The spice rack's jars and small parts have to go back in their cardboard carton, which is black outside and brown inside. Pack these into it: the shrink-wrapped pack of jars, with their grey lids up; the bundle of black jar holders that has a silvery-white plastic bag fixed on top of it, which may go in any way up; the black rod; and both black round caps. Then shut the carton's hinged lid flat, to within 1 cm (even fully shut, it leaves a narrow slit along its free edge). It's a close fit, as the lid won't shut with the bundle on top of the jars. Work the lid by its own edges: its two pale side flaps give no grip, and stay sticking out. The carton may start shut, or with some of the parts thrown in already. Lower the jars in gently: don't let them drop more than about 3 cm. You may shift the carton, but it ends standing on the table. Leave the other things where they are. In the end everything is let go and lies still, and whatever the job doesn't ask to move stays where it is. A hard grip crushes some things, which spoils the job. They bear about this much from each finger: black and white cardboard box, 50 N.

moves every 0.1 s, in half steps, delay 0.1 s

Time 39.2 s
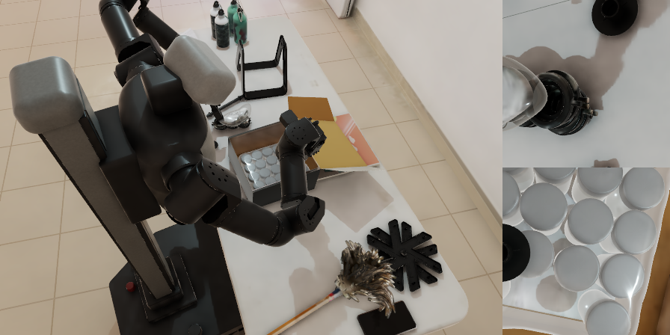C554 R540782453486597520582500557037e527720362 L471787528533594507478500598088e395662526

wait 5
R502484496 L508508506
R503468493 L517516510500502500500
R512438479511508501463 L531530514500506500500
R516420466522520506463e515490430 L540538519499506497500
R516450452541538512473e468534385 L533540513
R515484445552552516491 L521540508500502500500
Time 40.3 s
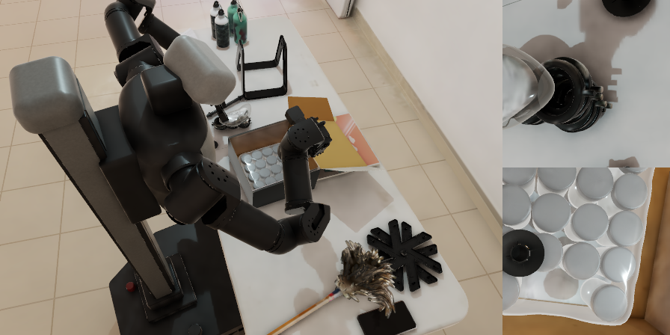C554 R543769449487593534588495547005e525720354 L477794531534594507482500598088e397670527

R504508431555558524500 L511534501
R505508432558558523500 L507526499
R510510432556558522500 L503514499497500501460
R508512431553556523500 L499506497497500501460
R507512439542548520500 L501502498500500500460
